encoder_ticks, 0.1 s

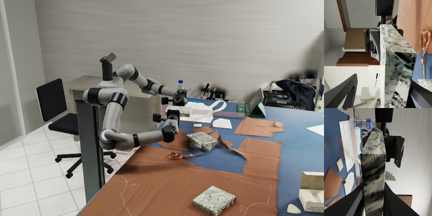R joints -4 58 -2 -120 -22 -65 -14, 425 -85 174, 10 99 -1, 1 1 100, 21. L joints -33 48 -35 -107 -35 -61 0, 430 -10 188, -9 -100 0, 0 0 -100, 55. Torso joints 704. Base. Camera 484 -1689 793, -8 94 -34, 100 8 0
1997,2713,2026,679,1802,1312,1891,21,1668,2596,1646,827,1650,1349,2052,55,704,0,0,2048

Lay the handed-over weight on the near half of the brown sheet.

2001,2716,2039,681,1807,1298,1899,0,1668,2599,1649,828,1650,1338,2054,56,704,0,0,2048
